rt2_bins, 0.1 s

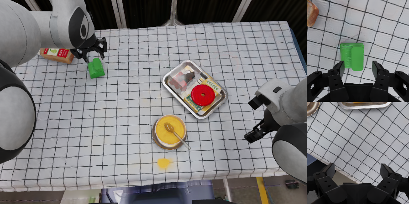R 303 -327 175, 0 0 -100, 58 -82 0, 85. L 639 234 100, 0 0 -100, 28 -96 0, 52. Camera 158 4 779, 38 -1 -93, -3 -100 0

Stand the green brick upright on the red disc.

0 128 128 128 128 128 128 0 128 128 126 128 128 128 106
